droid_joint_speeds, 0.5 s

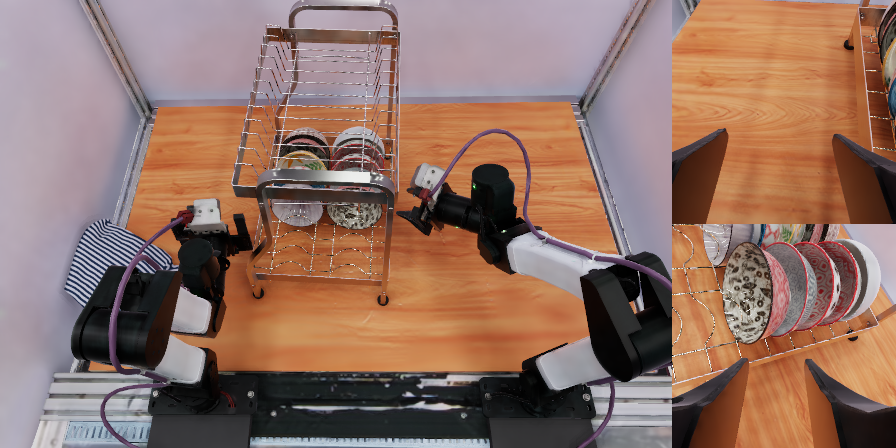R joints 22 83 37 26 -35 -33, 342 -77 153, 50 82 -28, 85 -40 34, 43. L joints -6 83 4 73 -11 0, 332 303 100, 99 9 -12, 9 -100 -1, 87. Camera -189 30 962, 51 3 -86, 1 -100 -3

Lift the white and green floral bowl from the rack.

[0.03, 0.11, 0.12, -0.02, -0.10, -0.04, 0.51, 0.00, 0.00, 0.00, 0.00, 0.00, 0.00, 0.00]
